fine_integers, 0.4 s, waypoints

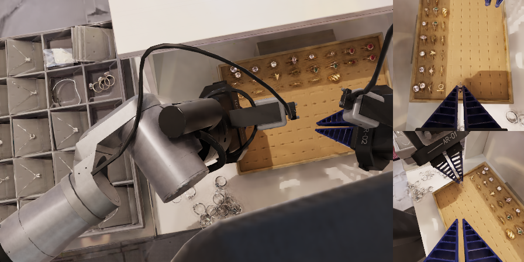R 264 -217 131, 36 62 -70, 87 -49 1, 10. L 324 -115 82, 18 -58 -80, -96 7 -27, 10. Camera 144 24 875, 22 -7 -97, -28 -96 0
26404,-21656,13059,-22322,-13069,-9539,960,32429,-11523,8185,17903,-21006,8560,1001

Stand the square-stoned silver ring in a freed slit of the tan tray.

26408,-21648,13080,-22313,-13061,-9554,873,32644,-11382,7353,17984,-20913,8560,0
